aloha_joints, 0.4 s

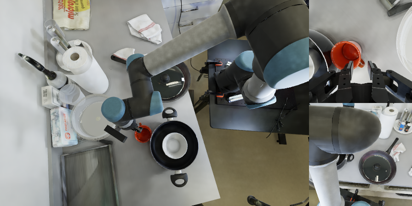R joints -181 -64 98 -119 -85 -47, 594 142 154, -8 9 -99, 70 -70 -12, 30. Camera 523 262 919, -7 -27 -96, -97 24 1
[-3.166, -1.121, 1.705, -2.069, -1.482, -0.813, 0.35]

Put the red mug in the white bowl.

[-3.157, -1.050, 1.755, -2.186, -1.483, -0.805, 0.36]
